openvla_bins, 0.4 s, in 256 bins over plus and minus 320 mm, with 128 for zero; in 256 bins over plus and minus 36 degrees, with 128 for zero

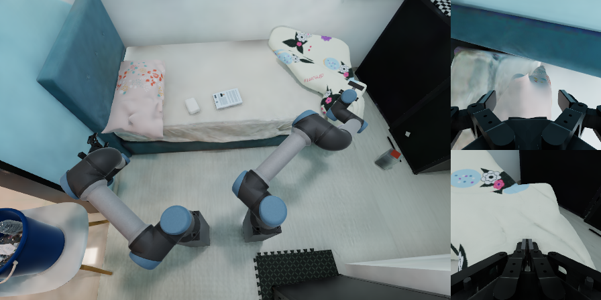R 834 -373 1390, 49 -25 84, 78 55 -29, 1. L -802 -74 1328, -13 -73 67, -31 -61 -73, 85. Camera 1231, -1 -46 -89

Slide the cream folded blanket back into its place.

120 132 108 118 120 124 34 128 128 128 128 128 128 255
